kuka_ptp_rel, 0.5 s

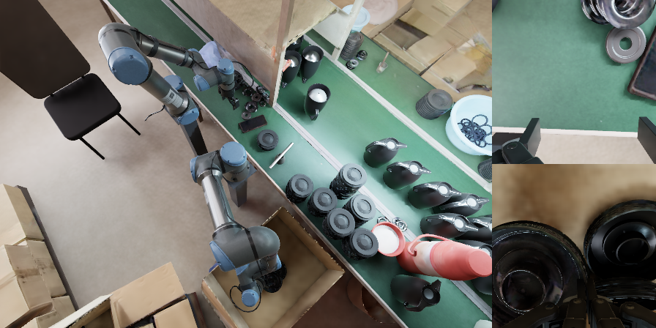R joints -200 -160 -95 -25 110 58, -231 -760 -225, 37 4 -93, -16 99 -2, 3. L joints -101 -73 -152 -44 90 -15, 219 71 130, 0 0 -100, 6 -100 0, 87. Camera -242 -622 1361, 23 27 -94, 76 -65 0

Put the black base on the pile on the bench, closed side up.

R: PTP_REL {A1 0.95, A2 16.09, A3 -8.62, A4 -7.07, A5 0.16, A6 0.92}
R: GRIP(0.0)
L: GRIP(87.6)
